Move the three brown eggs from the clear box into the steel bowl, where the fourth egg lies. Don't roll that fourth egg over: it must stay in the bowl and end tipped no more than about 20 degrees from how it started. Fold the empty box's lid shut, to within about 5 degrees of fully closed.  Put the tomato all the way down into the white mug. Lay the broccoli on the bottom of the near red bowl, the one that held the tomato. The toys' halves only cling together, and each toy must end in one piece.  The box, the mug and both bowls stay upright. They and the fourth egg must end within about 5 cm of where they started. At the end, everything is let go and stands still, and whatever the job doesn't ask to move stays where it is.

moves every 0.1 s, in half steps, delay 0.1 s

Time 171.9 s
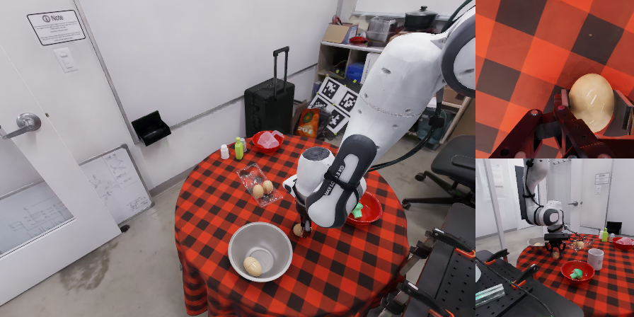C538 R543686375501600500484500401047e585521336

R502394500
R503360496
R496362484497492496490
R486374474497482496490
R471416463497468496490
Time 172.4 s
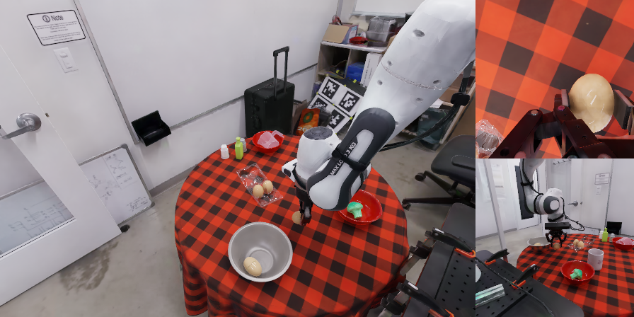C538 R540666376499600501487501401047e590510332

R462452457497458496490
R452484454499452496490
R446502455499450496490
R438508460499448496490
R431510465499448496490
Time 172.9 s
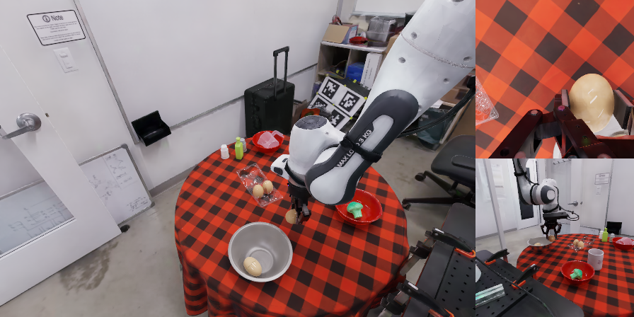C538 R532659367499600500517500401047e593505327

R426512472499448496490
R424518474499448496490
R422522474499448496490
R422524472499448496490
R426528474499448496490
